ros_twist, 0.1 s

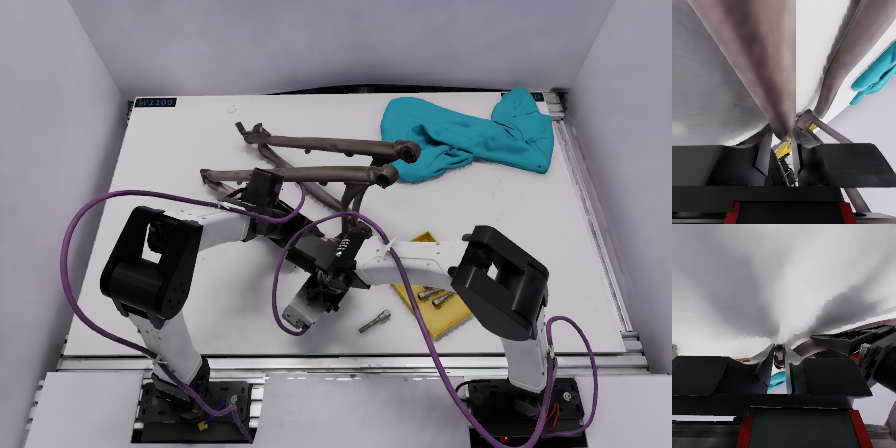R 251 43 35, 27 19 -94, 52 79 31, 17. L 336 89 28, 34 -44 -83, 66 -52 54, 28. Camera -176 24 953, 51 1 -86, 0 -100 -2

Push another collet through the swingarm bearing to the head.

right_twist: {linear: {x: 0.016, y: 0.007, z: 0.004}, angular: {x: 0.13, y: -0.06, z: -0.17}}
right_gripper: {position: 0.000}
left_twist: {linear: {x: 0.000, y: 0.000, z: 0.000}, angular: {x: 0.00, y: 0.00, z: 0.00}}
left_gripper: {position: 0.000}
